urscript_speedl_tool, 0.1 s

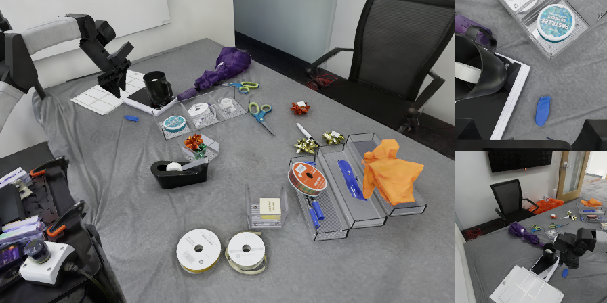R -418 519 923, 44 90 0, -21 10 -97, 41. Camera 624, -4 67 74, 100 6 0

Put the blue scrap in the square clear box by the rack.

speedl(in_tool([0.000, 0.000, 0.000, -0.03, 0.02, 0.04]), a=5)
rq_move(116)
